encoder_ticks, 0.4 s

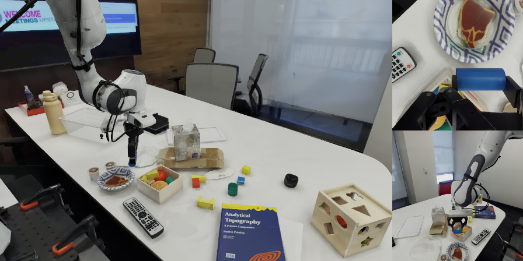R joints 0 34 10 -128 3 159 48, 509 123 137, -6 13 -99, 69 72 6, 59. Camera 35 -599 642, 69 58 -43, 64 -77 -1
2050,2429,2164,588,2085,3862,2596,59

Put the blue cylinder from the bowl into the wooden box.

2000,2428,2142,603,1964,3896,2399,19
